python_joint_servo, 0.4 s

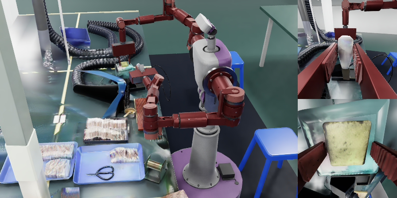R joints 12 19 -10 -79 96 88 87, 455 -635 106, -3 5 -100, -98 -18 2, 65. L joints -4 92 14 -98 -150 -23 59, 377 -284 263, 18 -98 -4, -98 -18 2, 21. Camera 507 1560 1284, -9 -82 -56, -99 10 0
right.servo_j([0.213, 0.340, -0.168, -1.372, 1.671, 1.538, 1.524])
right.gripper.move(0.065)
left.servo_j([-0.078, 1.608, 0.246, -1.711, -2.612, -0.410, 1.031])
left.gripper.move(0.021)

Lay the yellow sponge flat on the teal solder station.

right.servo_j([0.283, 0.322, -0.145, -1.413, 1.692, 1.624, 1.560])
right.gripper.move(0.092)
left.servo_j([-0.204, 1.558, 0.246, -1.715, -2.621, -0.256, 1.017])
left.gripper.move(0.015)
